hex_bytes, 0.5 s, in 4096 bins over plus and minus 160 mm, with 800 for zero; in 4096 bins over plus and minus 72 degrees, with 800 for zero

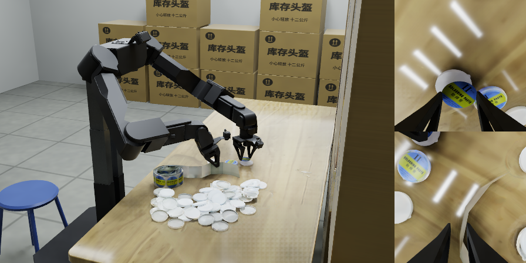R 76 746 1663, 40 91 12, 29 0 -96, 21. L 206 760 1763, -1 100 -1, -87 -1 -50, 45. Camera 792, 0 34 94, 100 0 0

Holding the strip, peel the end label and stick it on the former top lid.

8028007FC800800800C8B80F811802800800800A64
